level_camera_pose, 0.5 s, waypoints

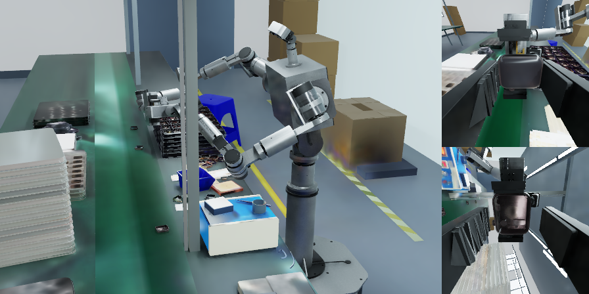R -261 615 2171, 32 -25 -92, -8 -97 23, 56. L -249 615 2155, -33 25 91, 94 1 34, 44. Base. Head 0 55. Camera 931, 0 34 94, 100 0 0
R435654793532475408492403523056 L438654789467525591594501534044 B500500500 E500500

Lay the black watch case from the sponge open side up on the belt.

R435654793532476408492403523027 L438654789467524591594501534037
